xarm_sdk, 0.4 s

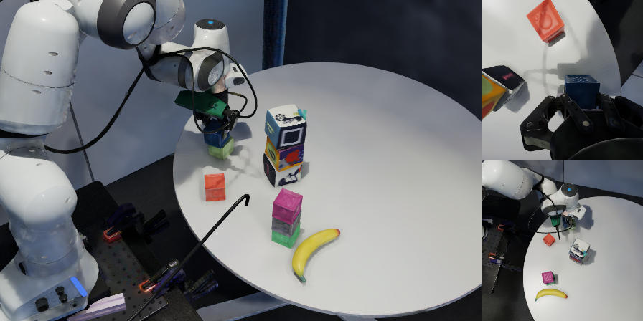R 530 182 98, 1 -1 -100, -44 90 -1, 48. Camera -54 -715 1064, 42 56 -71, 80 -60 0
arm.set_servo_cartesian([530.1, 181.6, 98.4, -179.3, 0.1, -154.0])
arm.set_gripper_position(465)

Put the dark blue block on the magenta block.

arm.set_servo_cartesian([478.1, 117.5, 140.2, -180.0, -0.1, -153.6])
arm.set_gripper_position(80)
